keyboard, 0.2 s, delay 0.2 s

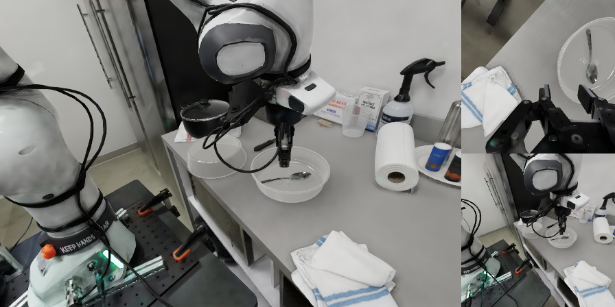R 89 314 441, 4 98 17, 19 -18 97, 41. Camera 540, -7 55 83, 99 12 0

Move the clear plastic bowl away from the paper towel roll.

> r1 x1
